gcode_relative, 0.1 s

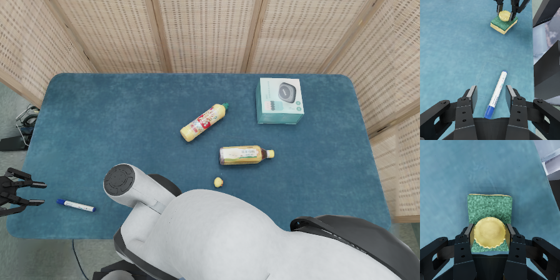R 293 172 50, -3 0 -100, -91 40 2, 42. L 280 496 147, 7 -64 -76, -96 -24 11, 40. Camera 222 -16 853, 36 1 -93, 7 -100 1

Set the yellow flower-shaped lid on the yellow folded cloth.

T1 G91 G1 X0.0 Y0.0 Z0.0 A0.0 B-0.2 C0.0 S66.3
T2 G91 G1 X0.0 Y0.0 Z0.0 A0.0 B0.0 C0.0 S39.6
